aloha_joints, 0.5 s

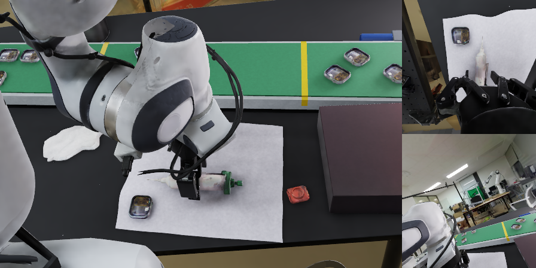R joints 6 13 -12 -158 24 170 63, 367 -73 27, -1 1 -100, 100 -6 -1, 68. Camera -123 -204 748, 63 14 -76, 9 -99 -11
[0.099, 0.233, -0.206, -2.758, 0.419, 2.968, 1.106, 0.77]

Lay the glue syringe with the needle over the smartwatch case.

[0.095, 0.254, -0.191, -2.758, 0.447, 2.998, 1.078, 0.77]
